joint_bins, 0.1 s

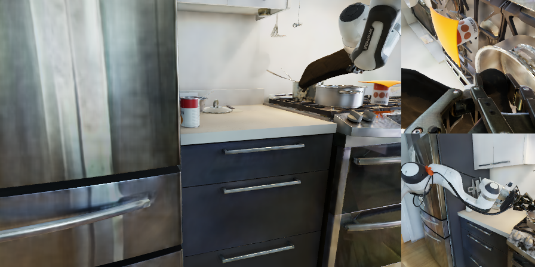R joints 6 41 -53 -92 -34 169 7, 678 -516 224, 33 -82 -47, 18 55 -82, 33. Camera 13 559 214, 87 -43 -24, -44 -90 0

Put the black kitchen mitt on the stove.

118 124 142 131 140 121 120 0
